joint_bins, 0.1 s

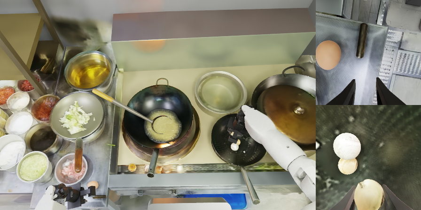R joints -58 -50 78 73 26 38 70, 627 -330 85, -7 3 -100, 45 89 0, 34. L joints -41 48 22 -118 -21 15 79, 286 436 108, 5 -27 -96, -98 -18 0, 28. Camera 73 54 1372, 50 2 -87, 0 -100 -2

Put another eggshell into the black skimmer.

129 132 128 116 132 134 123 94 128 128 128 128 128 128 128 79
